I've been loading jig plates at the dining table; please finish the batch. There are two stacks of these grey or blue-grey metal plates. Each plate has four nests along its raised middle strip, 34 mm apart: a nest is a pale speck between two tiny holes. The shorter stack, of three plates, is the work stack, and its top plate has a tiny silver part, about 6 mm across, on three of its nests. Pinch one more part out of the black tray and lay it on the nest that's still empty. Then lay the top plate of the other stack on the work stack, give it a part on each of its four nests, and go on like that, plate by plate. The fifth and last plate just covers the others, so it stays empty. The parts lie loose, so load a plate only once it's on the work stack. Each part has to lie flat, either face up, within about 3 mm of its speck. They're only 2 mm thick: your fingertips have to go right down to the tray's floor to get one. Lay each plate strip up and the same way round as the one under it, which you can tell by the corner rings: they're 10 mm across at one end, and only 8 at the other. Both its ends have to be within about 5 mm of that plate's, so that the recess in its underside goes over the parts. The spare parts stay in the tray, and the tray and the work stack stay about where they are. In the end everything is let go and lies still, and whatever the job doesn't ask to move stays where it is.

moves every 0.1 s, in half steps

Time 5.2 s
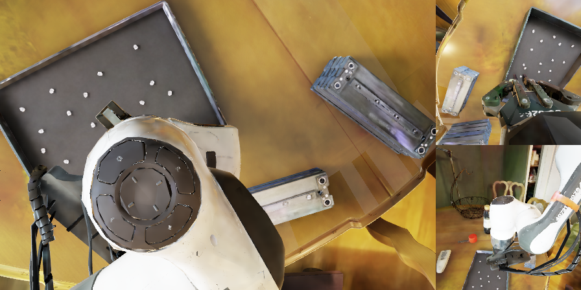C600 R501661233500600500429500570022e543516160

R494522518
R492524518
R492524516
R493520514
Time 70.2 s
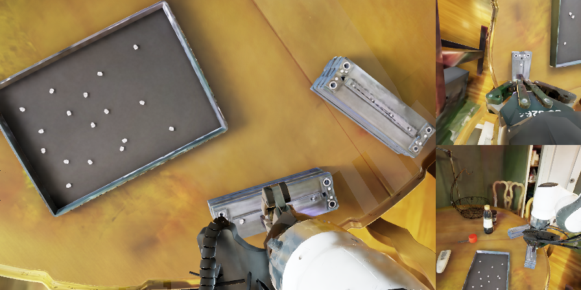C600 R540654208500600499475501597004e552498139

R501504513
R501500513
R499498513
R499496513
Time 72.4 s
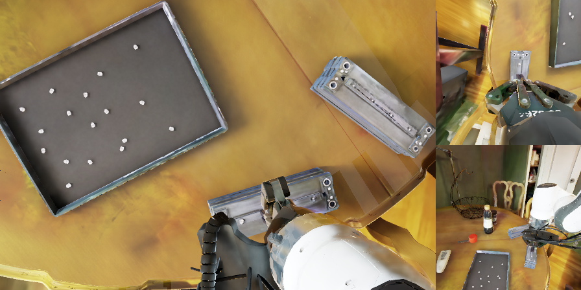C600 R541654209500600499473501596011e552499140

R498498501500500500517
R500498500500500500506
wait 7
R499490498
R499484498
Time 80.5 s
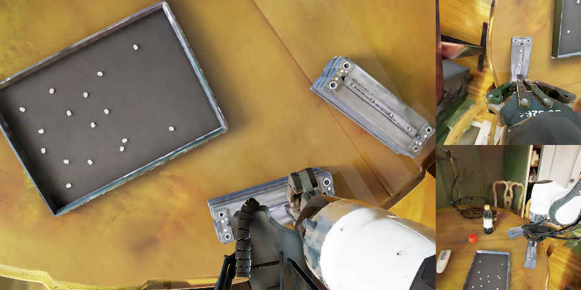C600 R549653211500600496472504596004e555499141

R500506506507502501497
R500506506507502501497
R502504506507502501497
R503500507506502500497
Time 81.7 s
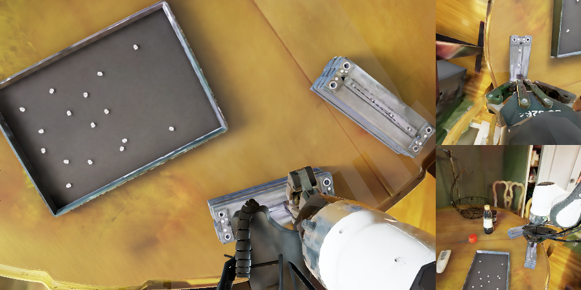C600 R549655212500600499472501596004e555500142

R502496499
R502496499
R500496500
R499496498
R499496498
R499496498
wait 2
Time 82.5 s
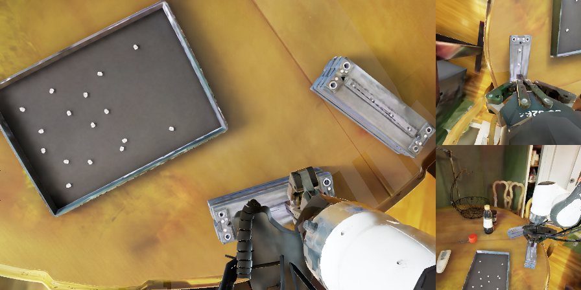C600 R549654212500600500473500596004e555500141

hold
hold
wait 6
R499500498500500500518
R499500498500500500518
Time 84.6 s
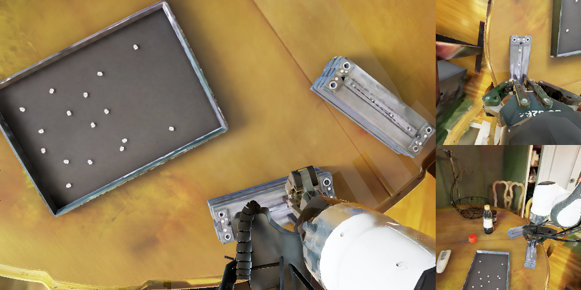C600 R549654212500600500473500596022e555499141

R500470500
R501460497
R462460513
R424464531
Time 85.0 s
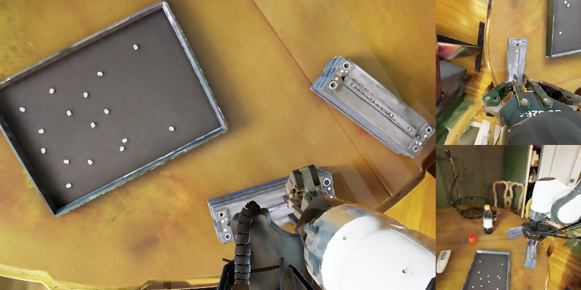C600 R547650213500600500473500596022e554498138

R388482548
R366500564
R361518572
R366536579
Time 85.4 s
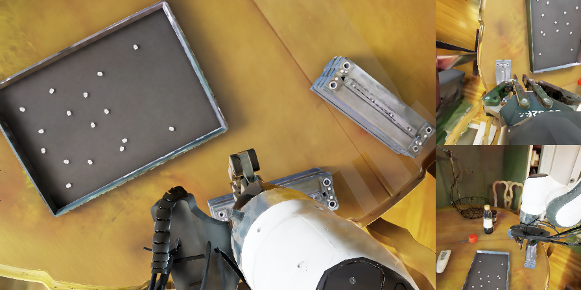C600 R527646219500600502473498596022e549499139

R370550584
R373558586
R374564588
R372568589
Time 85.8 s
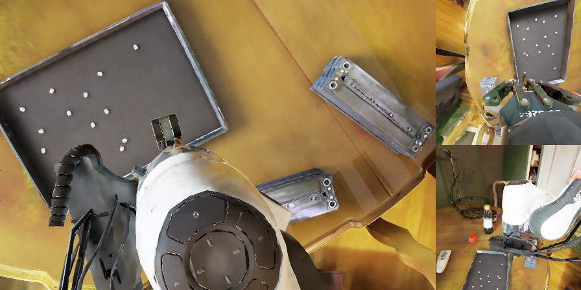C600 R507649228499600501473499596022e542506149

R376578588
R380586586
R417586573
R455580559
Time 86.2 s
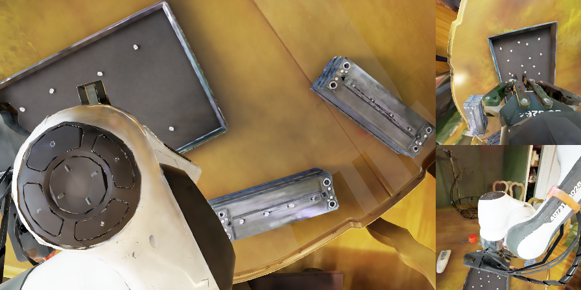C600 R489657236498600500473499596022e535515158

R487570548
R503558540
R507546532
R504538526
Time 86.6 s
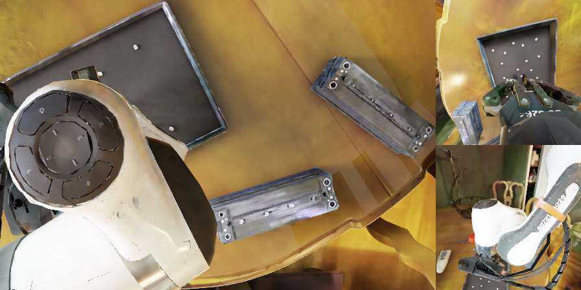C600 R487662240498600500474500596022e533521162

R505534522
R504532520
R505532517
R507532517
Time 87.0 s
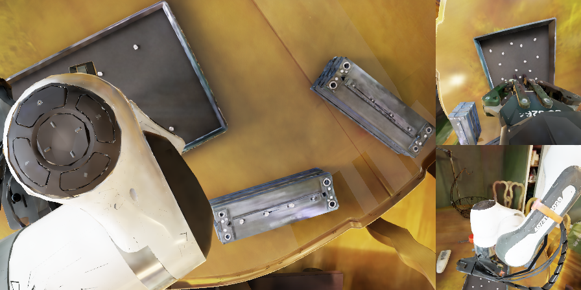C600 R487663241498600500474500596022e533522163

R508530514
R508528514
R508526514
R508526514
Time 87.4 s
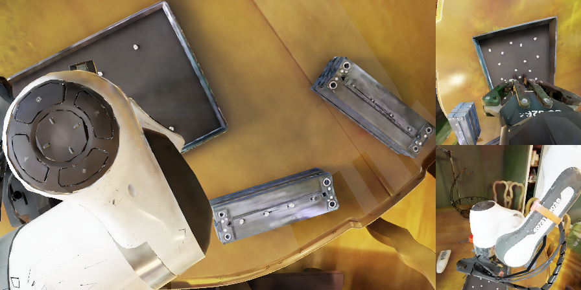C600 R487664242499600500473500596022e533523164

R507524512
R503520507
R502510504
hold
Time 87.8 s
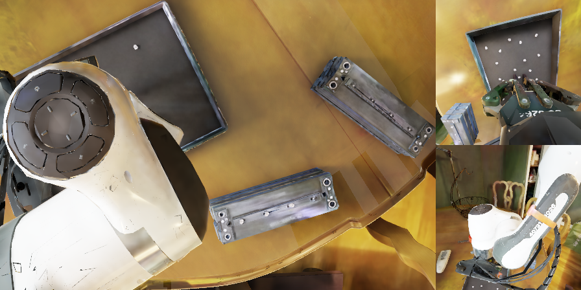C600 R488666243500600500473500596022e532525165

hold
hold
hold
R501500497500500500478
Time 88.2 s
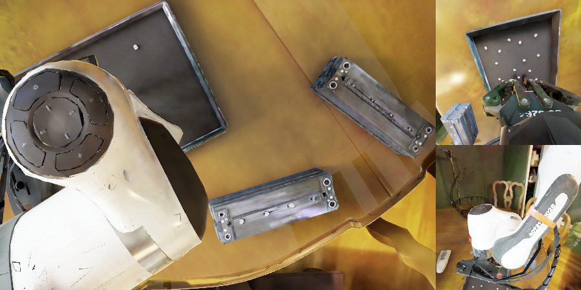C600 R488666243500600500473500596020e532525165

R501500497500500500479
R501500497500500500482
R501500497500500500493
hold
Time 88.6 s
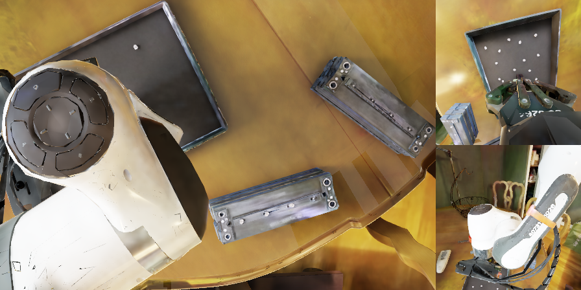C600 R488666243500600500473500596005e532525165

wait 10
R501492497
R501484497
R501470497
R501456497
R536438483
R573424466
R609422449
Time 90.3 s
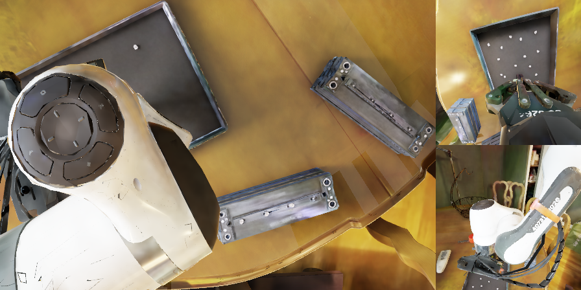C600 R492662242501600500474500597005e534521163

R633426439
R639434434
R638442431500496506496
R633448428500496506496
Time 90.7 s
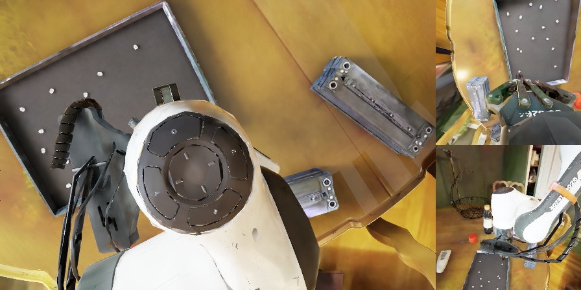C600 R513656234503600498475502597005e543511155

R629452430502496506496
R628454432502496506496
R627456435505496507496
R628458437505496507496
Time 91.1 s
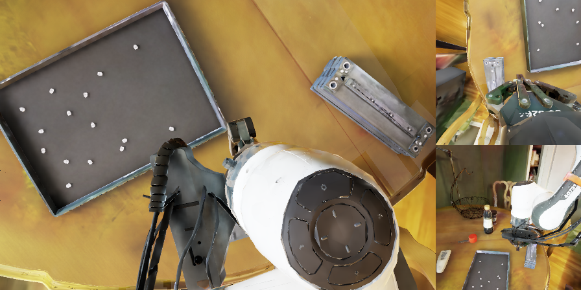C600 R533653225502600497475503597005e550504148

R628460439504496505496
R627470440504496505496
R625480442506496504496
R584494461506496504496
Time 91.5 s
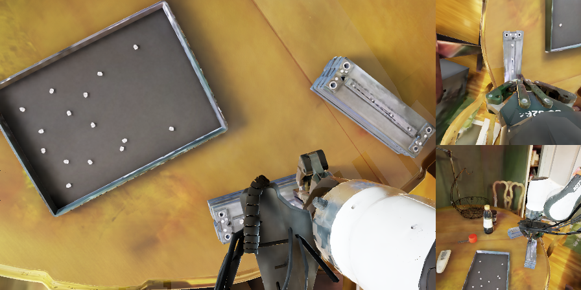C600 R553651216502600497475503597005e555499141

R546506479506494504496
R512508497506494504496
R497508508506494504496
R496508512504496505496
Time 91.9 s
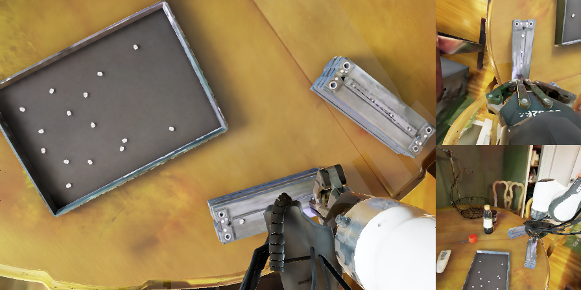C600 R557653212501600498475503597005e557499140

R497510514503496503496
R498506516503496503496
R498504516503496503496
R499500518505496502496
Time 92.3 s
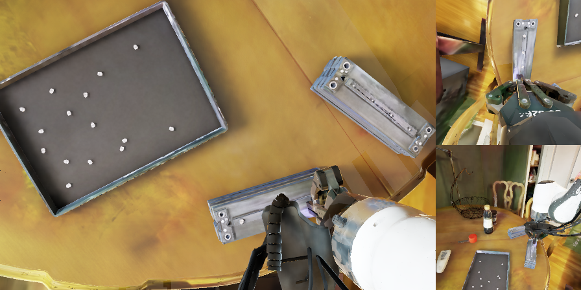C600 R557655212501600497475503597005e557500141

R499498520505496502496
R499496520505496502496
R499496518505496502496
R500496515
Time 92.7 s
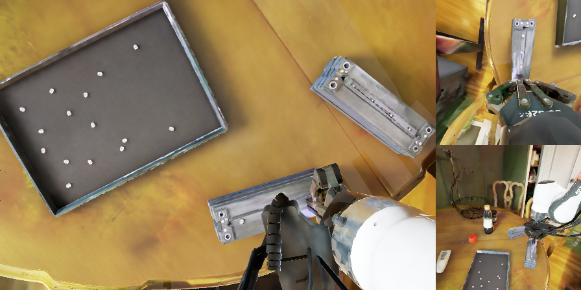C600 R556655213501600499474501596005e557500142

R500498511
R501498508
R500500506
R500500504
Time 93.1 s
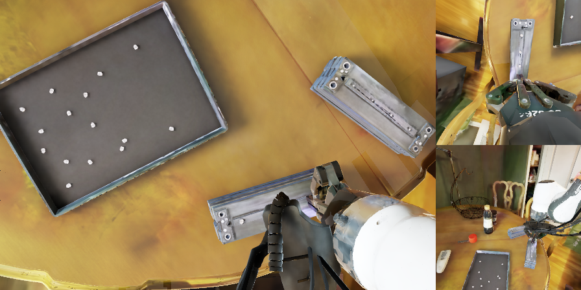C600 R556654214500600500473500596005e557500142

hold
hold
hold
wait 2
R500500500498500501518
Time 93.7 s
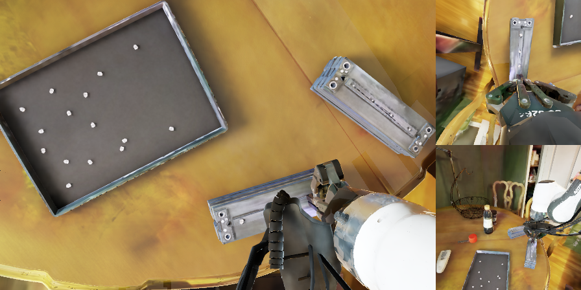C600 R556655214500600500473500596005e557500142

R500500500498500501518
R500500500498500501516
R499500498498500501506
hold
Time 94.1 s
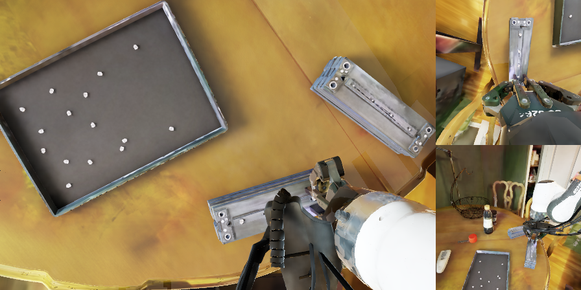C600 R556655214500600500473500596022e557500142

hold
hold
hold
hold
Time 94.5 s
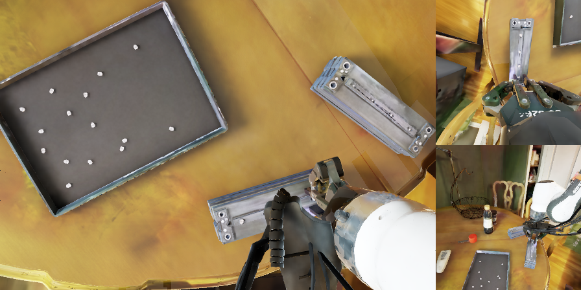C600 R556655214500600499473501596022e557500142

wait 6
R500490500
R500482500
R500468500
R501456497
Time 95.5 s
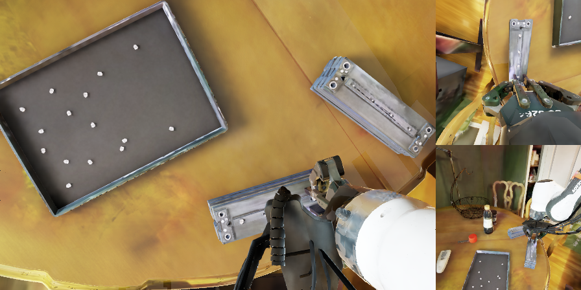C600 R556654215499600499473501596022e557500142

R498448496502484499500
R497446493502468499500
R495456489502454499500
R494466485502450499500
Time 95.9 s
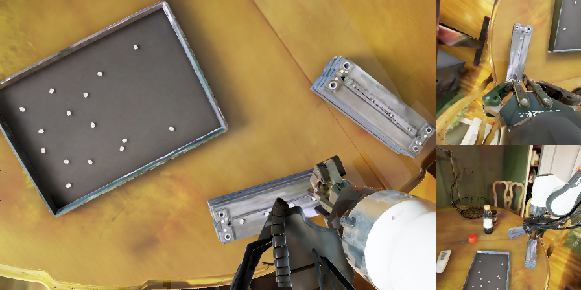C600 R555648216499600499458501591022e557498138

R494478481502446499500
R494484479501446497500
R495488476501446497500
R495488478501444497500
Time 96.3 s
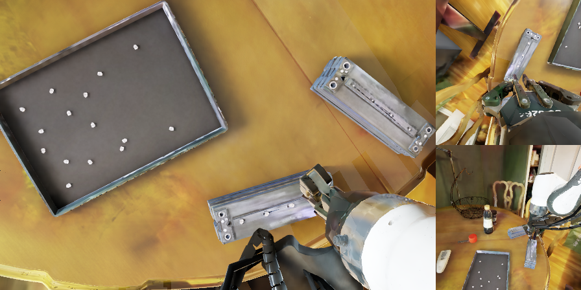C600 R554647215499600499435500576022e557497136

R497488477501444497500
R498488479501444497500
R500490478503444497500
R500490478503442497500
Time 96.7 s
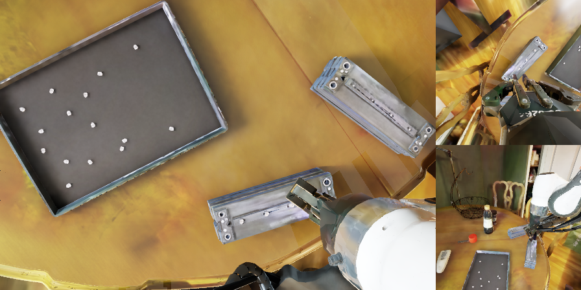C600 R552646214499600498417500555022e557497135

R500492478503442497500
R499494481503442497500
R499494483505442496500
R500496485505442496500
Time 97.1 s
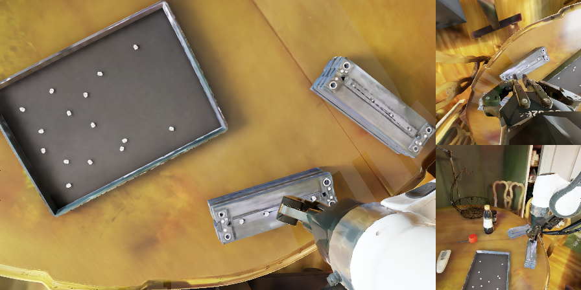C600 R551647213498600497404499529022e557496135

R500498485505442496500
R500498485505442496500
R499500487506442498500
R499504487507442497500
